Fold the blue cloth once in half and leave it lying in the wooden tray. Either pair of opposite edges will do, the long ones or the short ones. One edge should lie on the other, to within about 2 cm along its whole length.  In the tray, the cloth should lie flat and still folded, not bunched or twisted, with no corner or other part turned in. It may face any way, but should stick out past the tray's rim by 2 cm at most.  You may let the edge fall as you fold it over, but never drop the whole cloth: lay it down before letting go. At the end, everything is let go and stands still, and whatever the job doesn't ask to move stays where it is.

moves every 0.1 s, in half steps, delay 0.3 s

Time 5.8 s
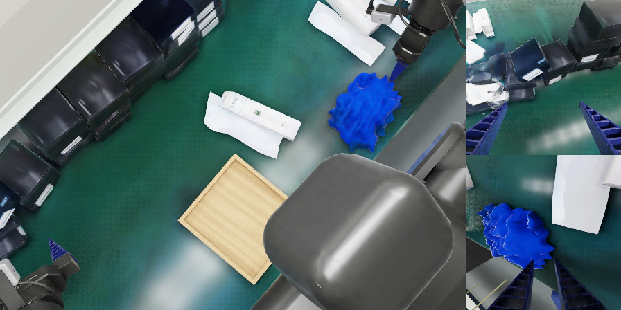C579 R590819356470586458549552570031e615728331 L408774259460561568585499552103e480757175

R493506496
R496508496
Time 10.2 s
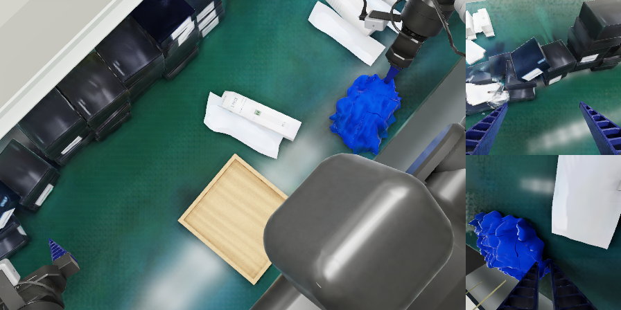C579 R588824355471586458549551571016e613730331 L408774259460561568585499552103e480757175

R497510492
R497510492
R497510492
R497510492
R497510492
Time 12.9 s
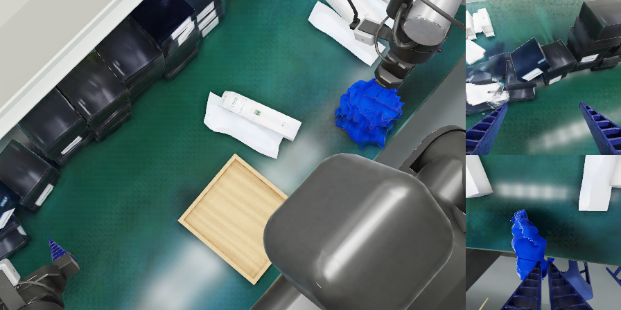C579 R580794342491599489563514577010e634698324 L408774259460561568585499552103e480757175

R458490451507498496490
R454510450506498497490
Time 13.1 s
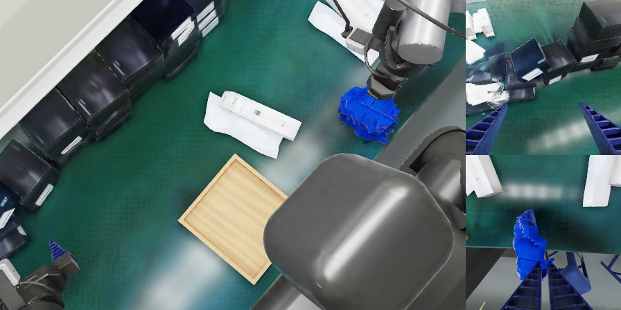C579 R575787336495600494564507577010e633694325 L408774259460561568585499552103e480757175

R457520444
R470514462
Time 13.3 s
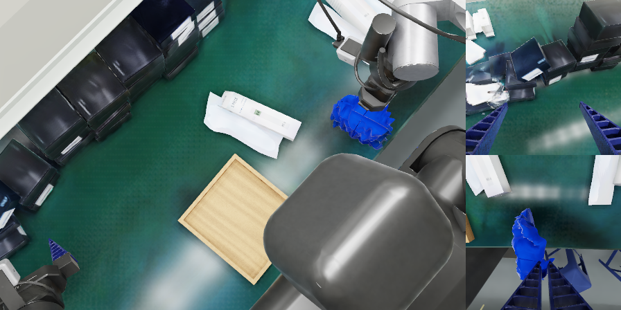C579 R571785331498600497564504576010e629691329 L408774259460561568585499552103e480757175

R460518455e473614519
R452522454
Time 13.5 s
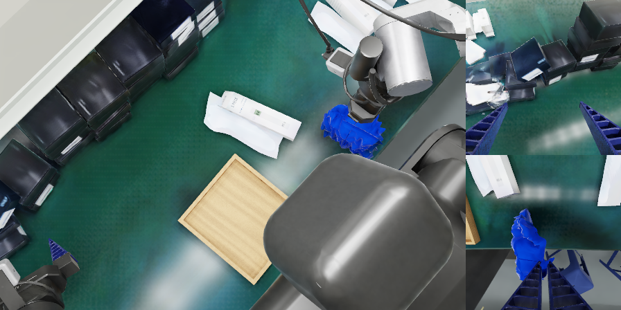C579 R567787327499600499565502576010e624689334 L408774259460561568585499552103e480757175

R448526447
R464516465
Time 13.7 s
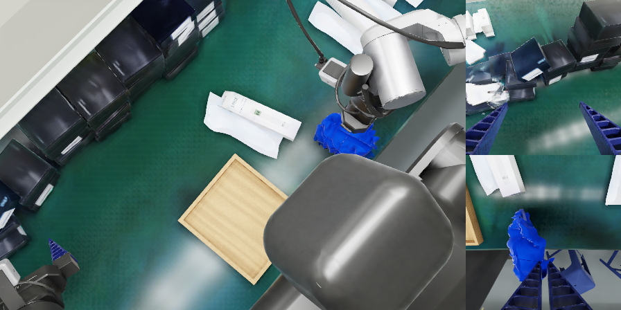C579 R564788323499600499565501576010e621697336 L408774259460561568585499552103e480757175

R465516464
R458520460
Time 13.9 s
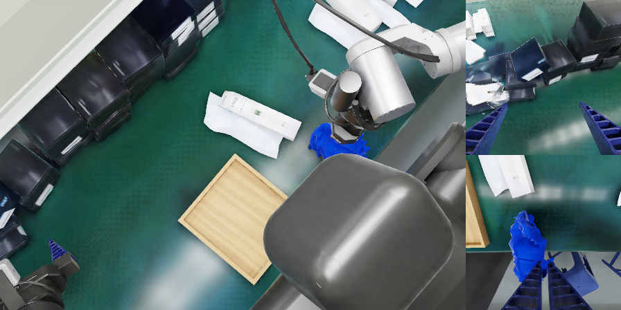C579 R560791318499600499565501576009e618709337 L408774259460561568585499552103e480757175

R451522447e418558513
R467514468e438518518
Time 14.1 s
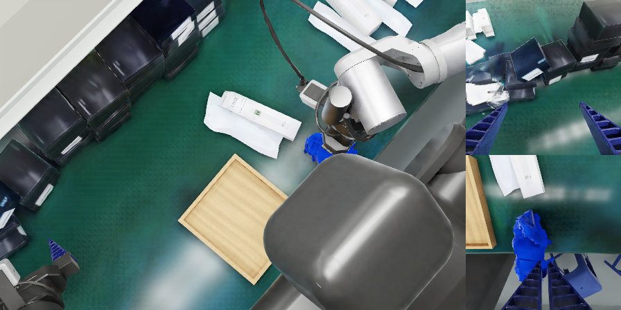C579 R556793314499600499564501577009e613717338 L408774259460561568585499552103e480757175

R465510470
R457512458
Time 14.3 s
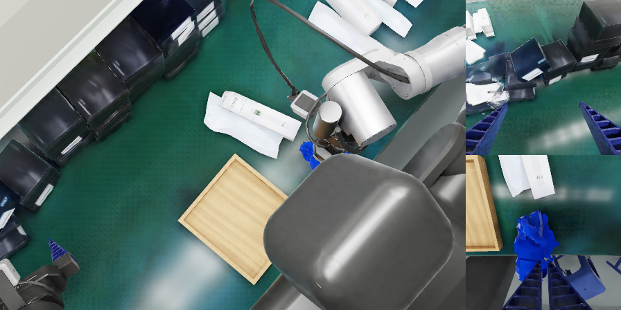C579 R552795309499600499564502576009e608724338 L408774259460561568585499552103e480757175

R448512447e407538502
R465508467e428506511
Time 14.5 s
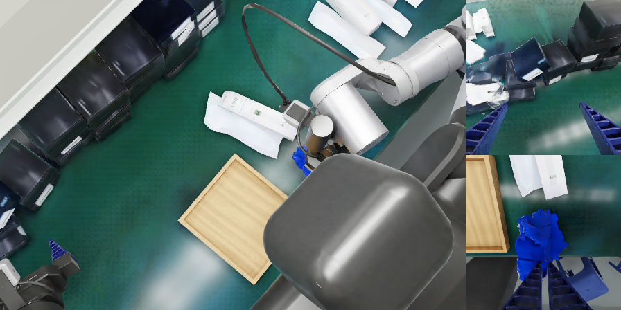C579 R548796306499600499564502577009e601727339 L408774259460561568585499552103e480757175

R464504471
R457504458
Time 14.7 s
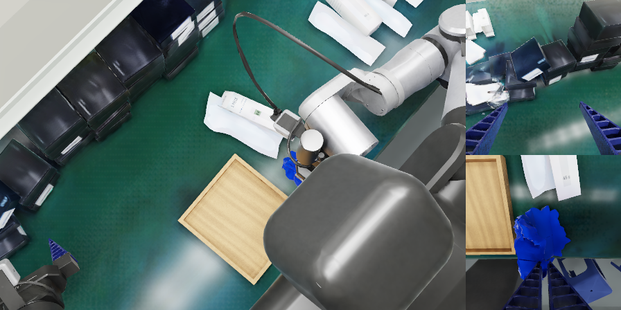C579 R544798301499600499564502577009e594731339 L408774259460561568585499552103e480757175

R447504449e404520488
R465504470e428494503
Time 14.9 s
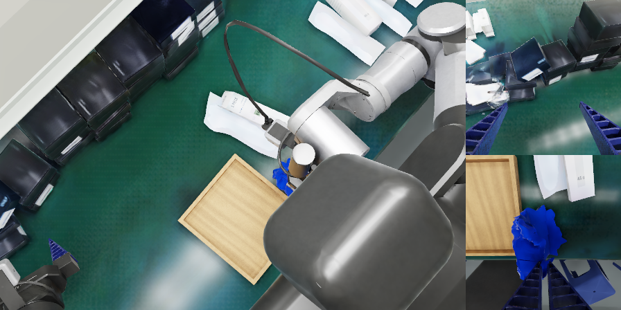C579 R540798297499600499564502577009e587733340 L408774259460561568585499552103e480757175

R459502480
R444502477
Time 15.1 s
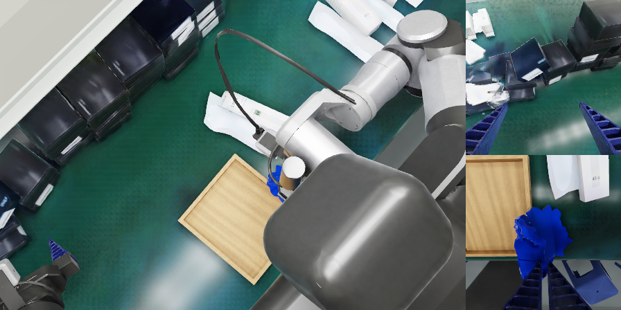C579 R535799292499600498564502577009e580735338 L408774259460561568585499552103e480757175

R430500472e411490486
R454500484e432474498
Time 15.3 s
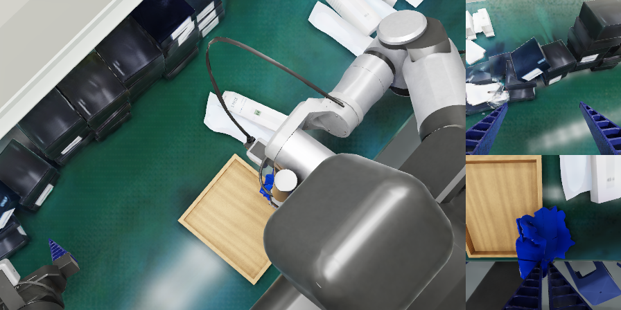C579 R532799289499600499564502577009e572735338 L408774259460561568585499552103e480757175

R453504482
R449508473
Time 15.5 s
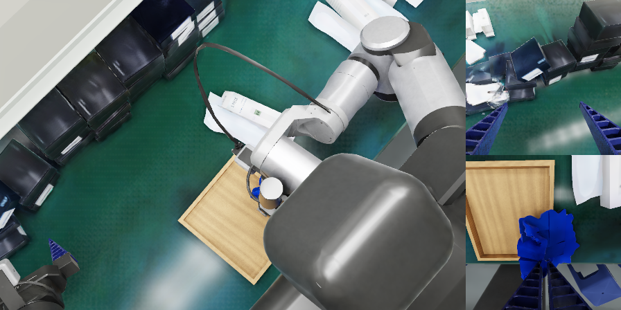C579 R526799286499600498564502577009e566736337 L408774259460561568585499552103e480757175

R446506470e432482479
R466504484e446468493
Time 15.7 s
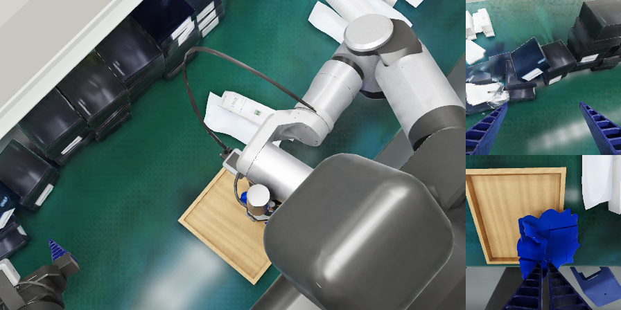C579 R521799284499600499564502577009e559734336 L408774259460561568585499552103e480757175

R473504488
R476508485
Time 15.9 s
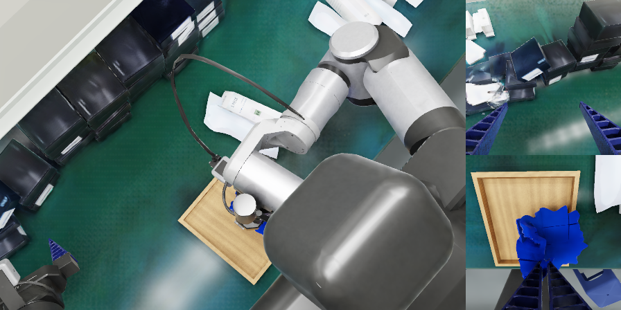C579 R516800280499600498564502577009e553733334 L408774259460561568585499552103e480757175

R477508483
R480508489e467478491
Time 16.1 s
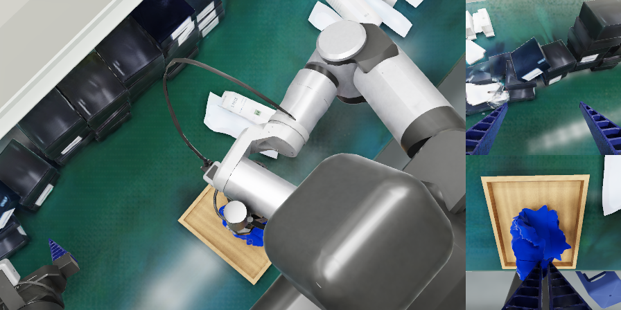C579 R512800279499600499564502577009e548731333 L408774259460561568585499552103e480757175

R484506490e467472496
R486504497
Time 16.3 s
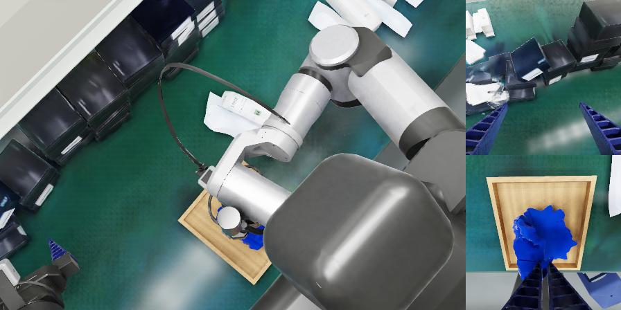C579 R510801277499600499564502577009e546731331 L408774259460561568585499552103e480757175

R489502495
R489502492
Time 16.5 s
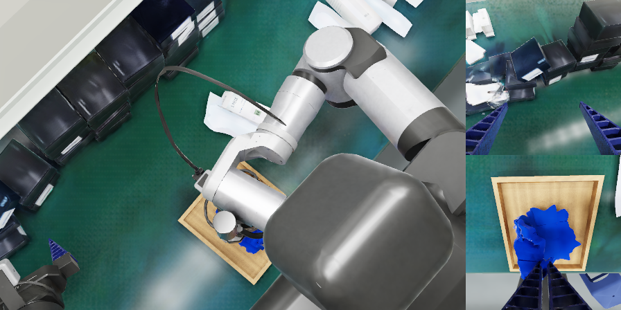C579 R508802275499600498564502577009e543729331 L408774259460561568585499552103e480757175

R489504492
R489504495e481486493
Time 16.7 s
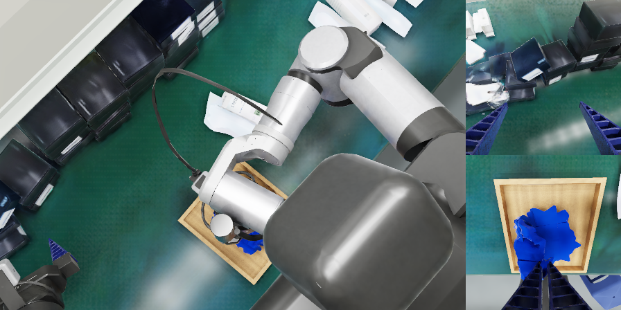C579 R507803275499600499564502577009e542728330 L408774259460561568585499552103e480757175

R493502499e484484496
R497500503
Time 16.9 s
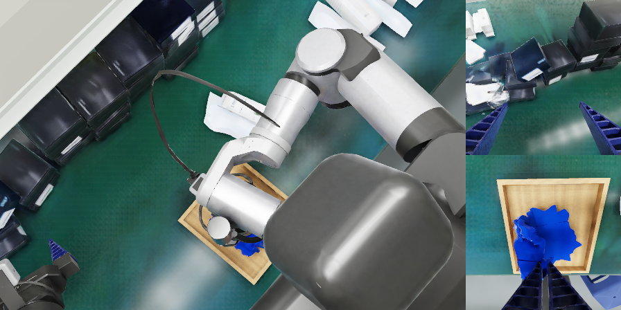C579 R506803274499600499564502577009e540728329 L408774259460561568585499552103e480757175

hold
hold
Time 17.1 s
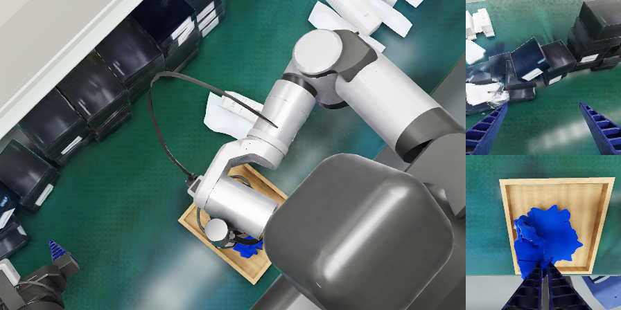C579 R505803273499600498564502577009e539727329 L408774259460561568585499552103e480757175

hold
hold
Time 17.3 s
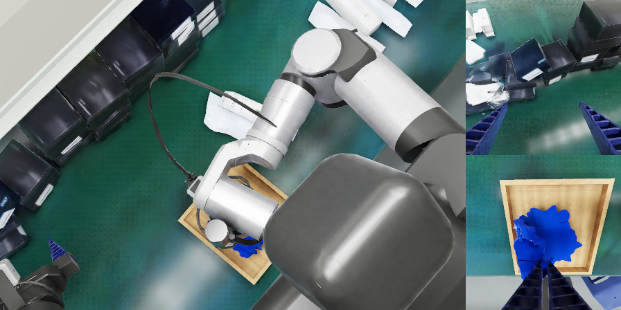C579 R505803273499600499564502577009e539726329 L408774259460561568585499552103e480757175

hold
R500520500513502490491
R500540500522504480491
R514538517525502477491
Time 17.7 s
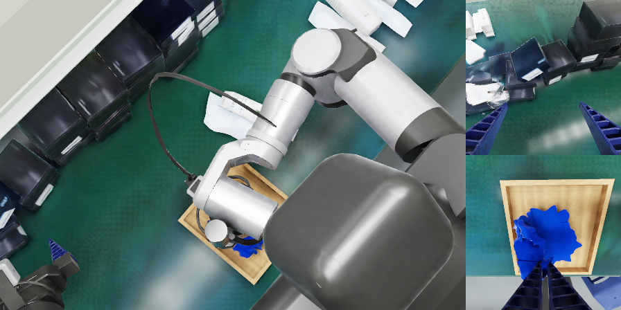C579 R505803273499600499564502577009e538726328 L408774259460561568585499552103e480757175

R528528538525502480491
R520516528517500488492e477478486
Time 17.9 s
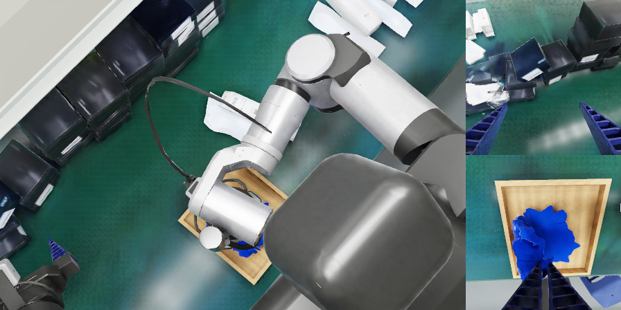C579 R505806273504600504564494576009e535727325 L408774259460561568585499552103e480757175

R516512521514500488492e473474485
R516510527517498488492
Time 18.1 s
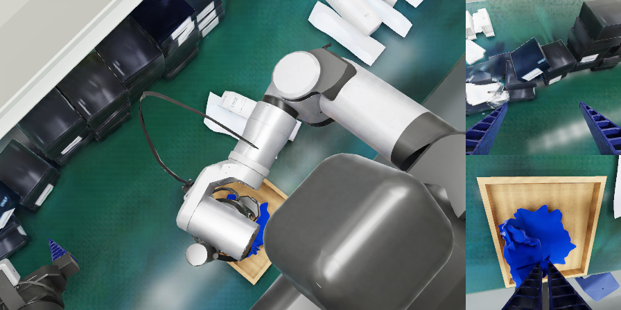C579 R507809275512598513564483575009e531727320 L408774259460561568585499552103e480757175

R519512524515500487492
R512508514510500493492
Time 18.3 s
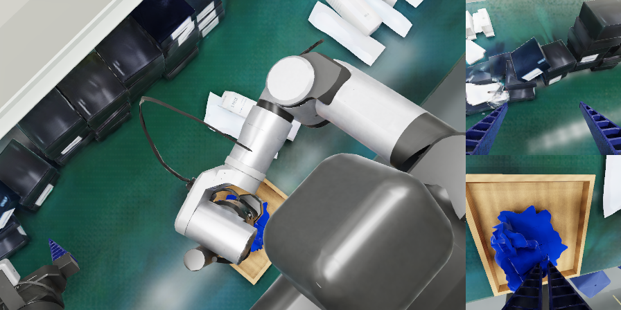C579 R510811278516597518563476573009e529726319 L408774259460561568585499552103e480757175

R509506511508500494492e481482485
R509504511510500493492e477478483
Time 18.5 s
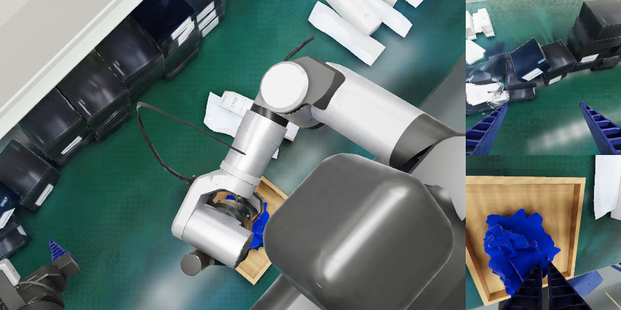C579 R511812280520595524562469572009e527725317 L408774259460561568585499552103e480757175

R506504514510498493492
R507504513507498493492
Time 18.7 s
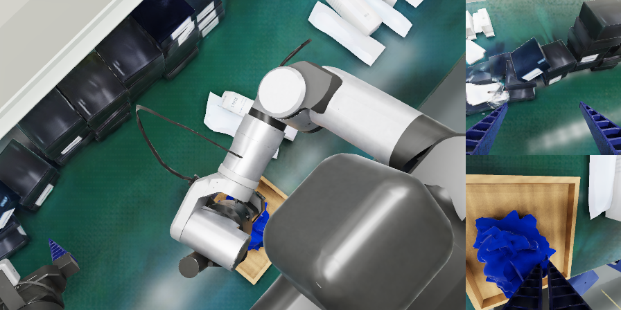C579 R513813281523594526561465571009e526725315 L408774259460561568585499552103e480757175

R509504511507500493492
R510504510508500494492e487490482
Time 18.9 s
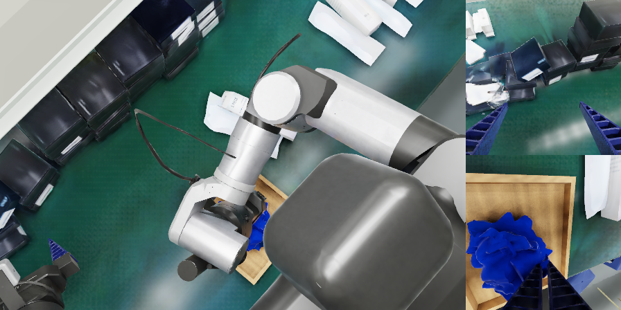C579 R514813283525592530560461570009e524723314 L408774259460561568585499552103e480757175

R509504508507498496492e486486483
R502502507
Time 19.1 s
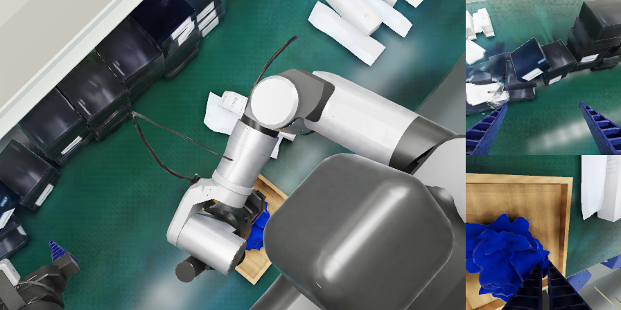C579 R514814284527591532559458569009e523723312 L408774259460561568585499552103e480757175

hold
hold
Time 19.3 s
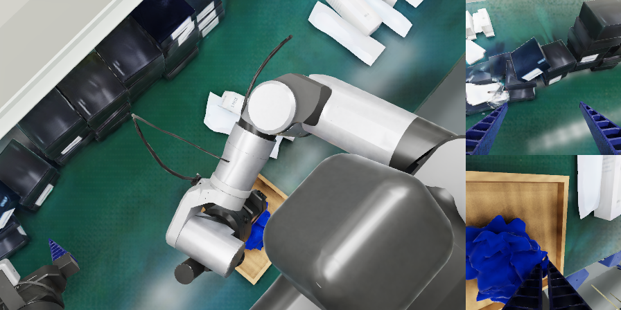C579 R515814284529589534558455568009e522722311 L408774259460561568585499552103e480757175

hold
hold
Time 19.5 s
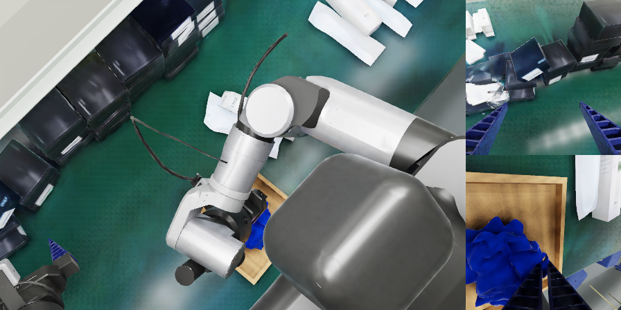C579 R515814285530589535558454567009e521721310 L408774259460561568585499552103e480757175

R501500499499500499522
R500500500500500500522
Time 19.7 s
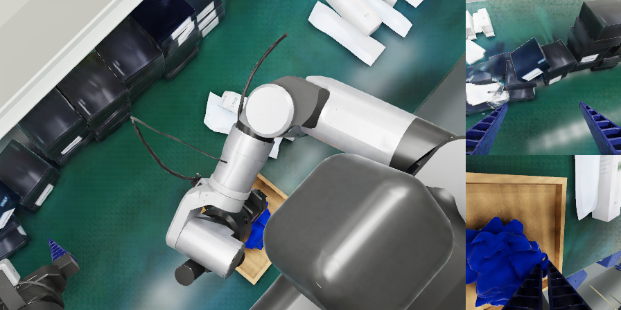C579 R515814285530589535558454567009e521721310 L408774259460561568585499552103e480757175

R500500500500500500517
R499502496
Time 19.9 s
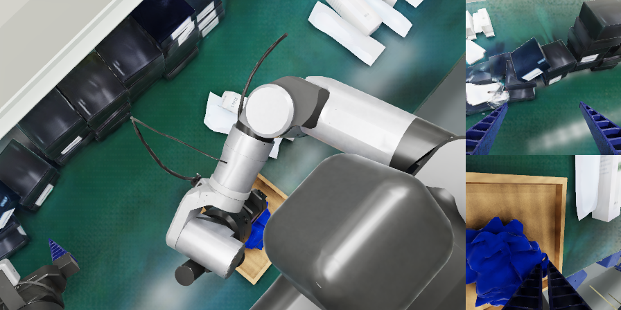C579 R515814285530589535558454567011e521721310 L408774259460561568585499552103e480757175

R499502496
R499500496
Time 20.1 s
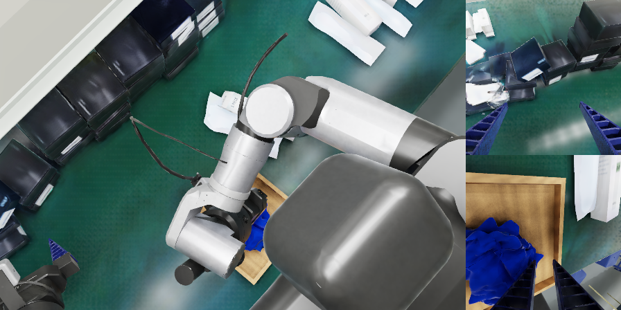C579 R516814286530588536558453567027e521721310 L408774259460561568585499552103e480757175

hold
R503480503494500503500
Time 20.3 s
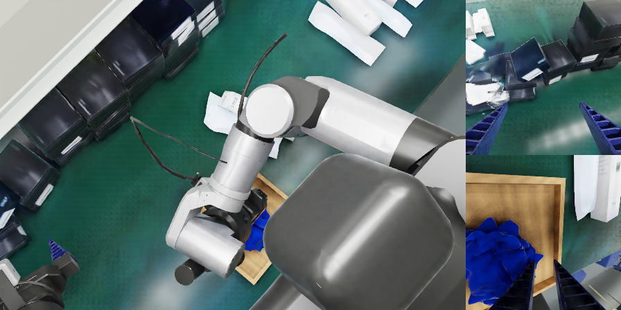C579 R516814286530588536558453567028e521721310 L408774259460561568585499552103e480757175

R507460507489500509500
R512446517488500513500
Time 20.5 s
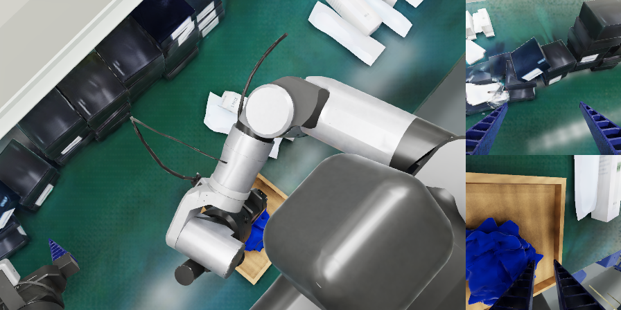C579 R516814285530589536558454567028e522721311 L408774259460561568585499552103e480757175

R513444515485500513500
R514442517482500516500
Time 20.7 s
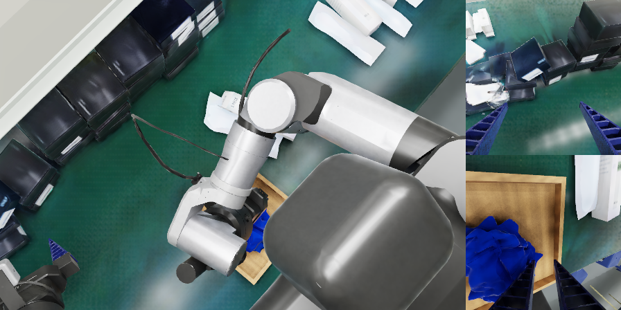C579 R516812285528590533559457569029e523719314 L408774259460561568585499552103e480757175

R516440518481500517500e557444577
R517438519479498519500e571446576
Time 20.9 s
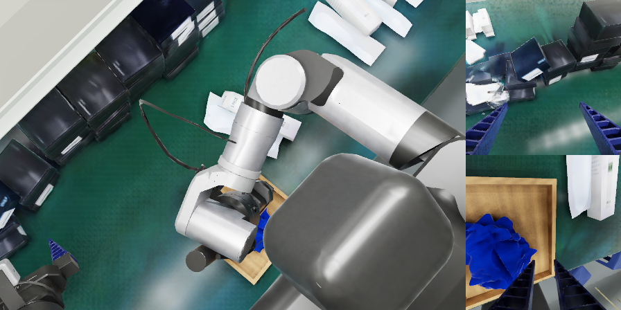C579 R517807287524593528561463571029e526715321 L408774259460561568585499552103e480757175

R519436521478498520500
R519440521475498520500
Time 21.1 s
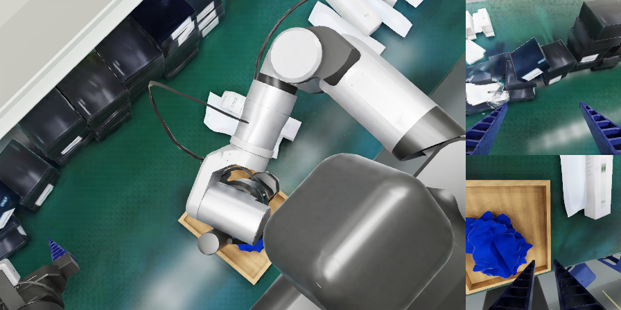C579 R518801288518596521563472573029e531710329 L408774259460561568585499552103e480757175

R520442519475500520500
R514466511486502512500
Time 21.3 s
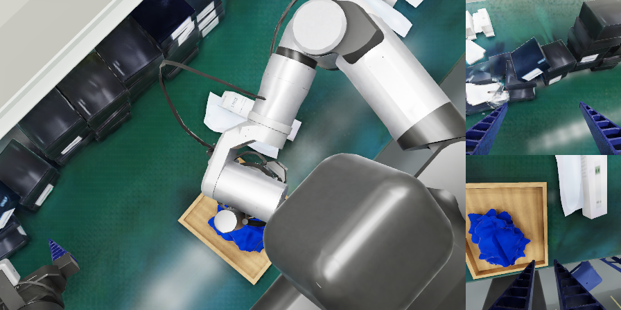C579 R520795290511598513564483575029e539705337 L408774259460561568585499552103e480757175

R509490503
R506500500
